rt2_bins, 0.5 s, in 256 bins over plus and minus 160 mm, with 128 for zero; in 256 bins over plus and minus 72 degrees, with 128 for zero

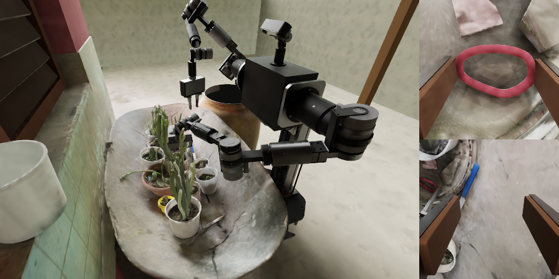R 335 -276 260, 1 0 -100, -94 -35 -1, 42. L 467 -182 30, -3 -53 -85, -100 7 -1, 49. Camera 630 815 791, -28 -78 -56, -94 34 0

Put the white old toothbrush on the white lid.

0 128 128 128 128 128 128 115 128 128 128 128 128 128 52
